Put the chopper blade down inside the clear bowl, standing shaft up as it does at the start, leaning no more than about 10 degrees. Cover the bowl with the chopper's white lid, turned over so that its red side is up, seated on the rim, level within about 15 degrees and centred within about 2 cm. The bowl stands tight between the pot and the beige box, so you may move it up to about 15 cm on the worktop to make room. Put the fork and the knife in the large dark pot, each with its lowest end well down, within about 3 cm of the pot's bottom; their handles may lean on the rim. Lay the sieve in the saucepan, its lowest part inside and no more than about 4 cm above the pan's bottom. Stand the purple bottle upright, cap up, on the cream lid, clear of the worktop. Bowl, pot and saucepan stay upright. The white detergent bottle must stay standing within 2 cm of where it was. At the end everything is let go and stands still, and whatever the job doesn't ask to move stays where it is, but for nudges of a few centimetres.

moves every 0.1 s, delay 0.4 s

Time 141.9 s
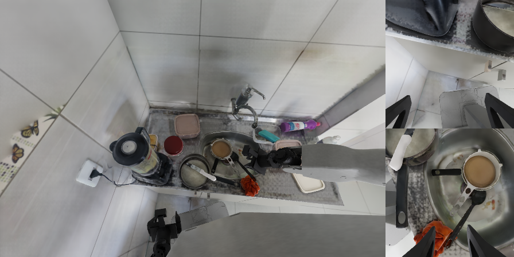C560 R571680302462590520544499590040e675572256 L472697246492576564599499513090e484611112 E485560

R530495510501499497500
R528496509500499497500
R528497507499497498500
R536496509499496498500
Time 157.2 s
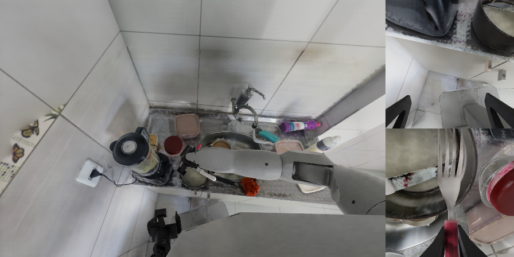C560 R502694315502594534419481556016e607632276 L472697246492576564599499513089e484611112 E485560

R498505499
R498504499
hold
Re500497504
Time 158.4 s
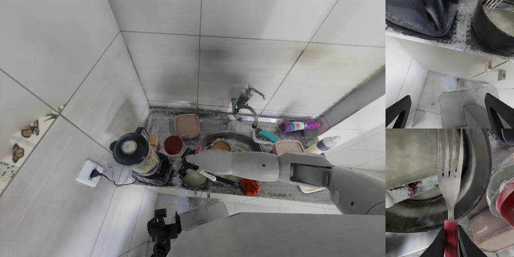C560 R503700314503594534419482557016e606633275 L472697246492576564599499513089e484611112 E485560

R502520502
R503521501
R501518497
R499515497
R499512497
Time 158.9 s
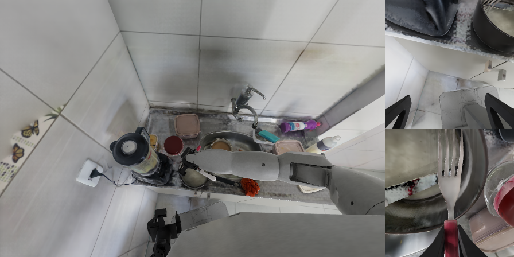C560 R503702316502594535420480557016e606633275 L472697246492576564599499513089e484611112 E485560

R500510497
R501507497
R500506498
R499507498
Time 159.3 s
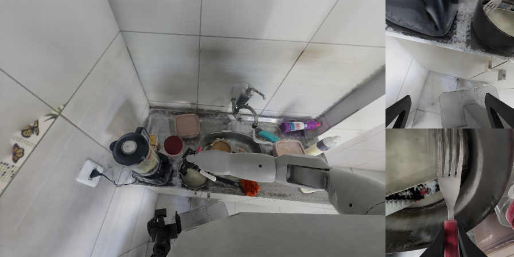C560 R503708317502594535420481557016e605634273 L472697246492576564599499513089e484611112 E485560

R499508497
R500508497
R501507497
R502506497
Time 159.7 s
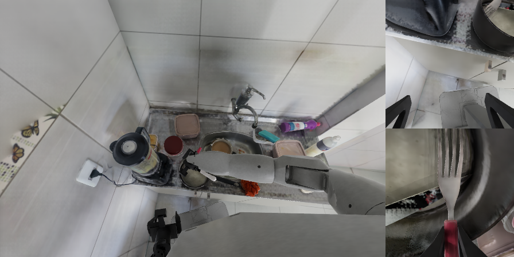C560 R503711317502594535420481557016e604635273 L472697246492576564599499513089e484611112 E485560

R503505496
R503504496
R503504496
R503504496
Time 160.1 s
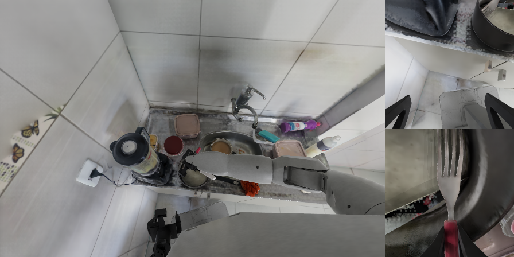C560 R502713317501594535420480557016e603636272 L472697246492576564599499513089e484611112 E485560

R503504496
R502503496
R503503496
R502502498500500499521
R501499499500500499521
R501482499500500499518
R499462500
R498448502
R499443507502500502500
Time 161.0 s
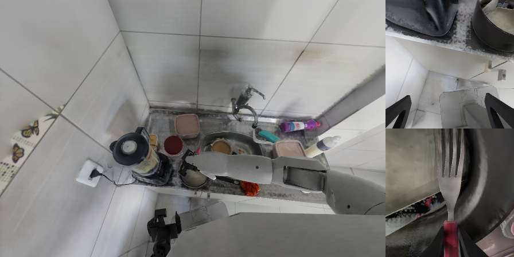C560 R502713317502594535420480557025e604636272 L472697246492576564599499513089e484611112 E485560

R515449503500503506500
R529456498497506509500
R542474493495508509500
R545490491495507508500
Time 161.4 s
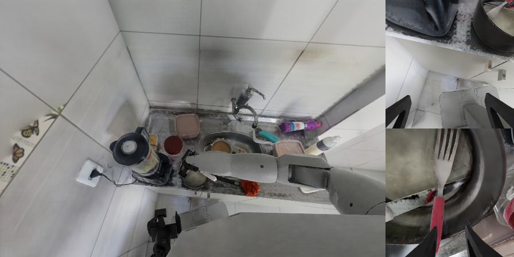C560 R503702314503595532420483557035e607633274 L472697246492576564599499513089e484611112 E485560

R541496487494507508500
R529497490496505505500
R527494492497505505500e529491477
R528490494496506508500e533488474
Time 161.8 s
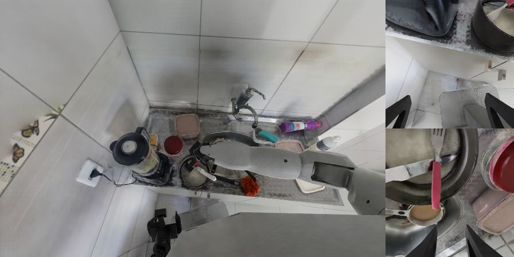C560 R513686315493595529427475564035e621628273 L472697246492576564599499513089e484611112 E485560

R536490489495507510500
R533498488496504504500
R531499489496505504500
R528492491495507508500
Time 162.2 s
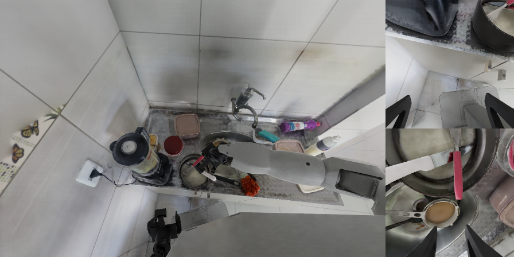C560 R524685312486596524436473572035e635624265 L472697246492576564599499513089e484611112 E485560

R533490493496508509500
R541495490495510506500
R540496488494512507500
R529496488495509506500
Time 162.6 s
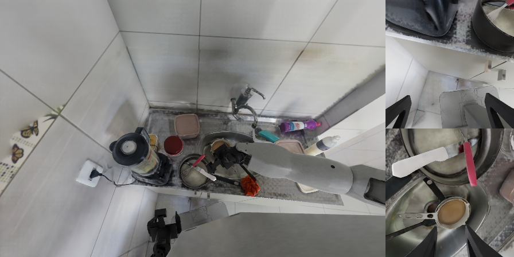C560 R536682308475595519448470580035e649616255 L472697246492576564599499513089e484611112 E485560

R530496489495512506500e523475477
R532495490495515507500
R534494489494518508500e524469473
R537495488493521508500e524466471
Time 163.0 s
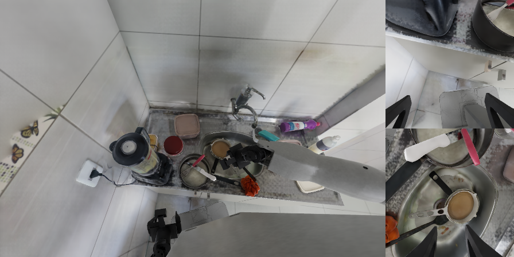C560 R550681307469594518461471587035e660607248 L472697246492576564599499513089e484611112 E485560

R538495490493524508500e522468470
R538495490493526509500e520470466
R539495491492529509500e517474462
R541495492492531509500e514478456
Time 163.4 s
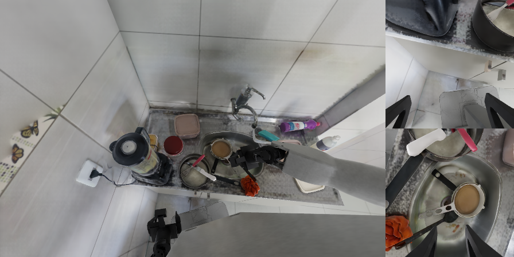C560 R558679305464591518478473594035e667600241 L472697246492576564599499513089e484611112 E485560

R543495495492534509500e511483451
R545495497491536510500e506489444
R548496499491537510540e501496437
R550496500491539510540e495503431
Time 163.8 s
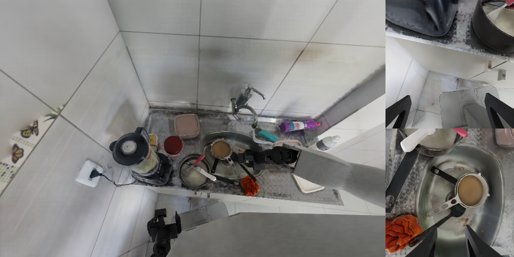C560 R566678305461590521499476597035e671594234 L472697246492576564599499513089e484611112 E485560

R552497503491539510526e489509428
R553497505492539510507e483515428
R551499506493536509500e478520432
R547500507493533509500e474524441
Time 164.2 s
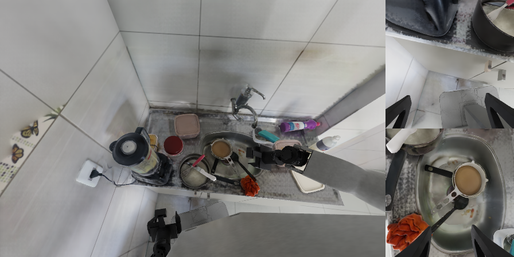C560 R575676306460588527527483595069e672593221 L472697246492576564599499513089e484611112 E485560

R541498511495530508500e471526452
R537497514496527508500e470528462
R533496518497525507500e470528473
R530496519498523507500
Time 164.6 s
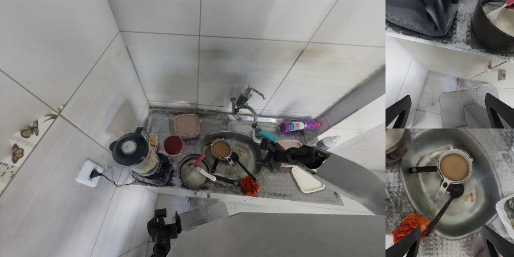C560 R588675309463586535558492581076e668598206 L472697246492576564599499513089e484611112 E485560

R526495521499520506500
R525495521500520506500
R524496522500520505500
R523497522501520506500e474525501
